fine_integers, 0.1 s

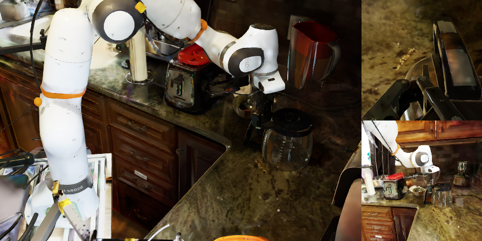R 608 103 103, 9 -7 -99, 61 79 0, 50. Camera 202 -937 902, 10 81 -58, 99 -13 0
60773,10267,10333,9834,28681,-530,4950

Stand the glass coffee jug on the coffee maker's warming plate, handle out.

61759,10088,9928,9633,28825,-496,869
